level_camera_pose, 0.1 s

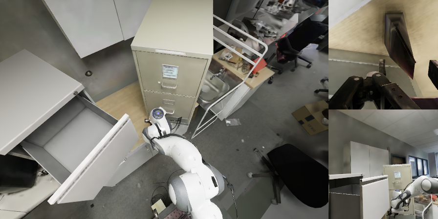R -90 1027 485, -16 94 29, -99 -14 -8, 57. Camera 1178, 0 86 51, 100 0 0
R478757371484594529401486492057

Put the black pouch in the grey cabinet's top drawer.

R476763373486595530401488492056
